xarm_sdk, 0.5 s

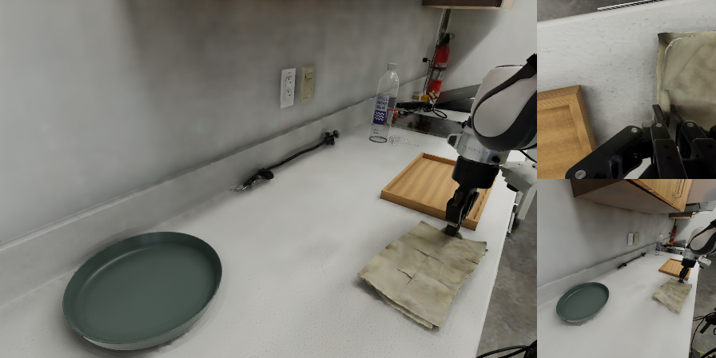R 434 -177 24, 2 10 -99, 13 99 10, 9. Camera 383 552 440, 55 -70 -45, -78 -63 3
arm.set_servo_cartesian([434.0, -177.2, 24.3, 174.1, 0.2, 172.3])
arm.set_gripper_position(87)

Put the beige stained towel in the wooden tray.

arm.set_servo_cartesian([432.0, -176.1, 104.6, 174.1, 0.0, 172.2])
arm.set_gripper_position(0)
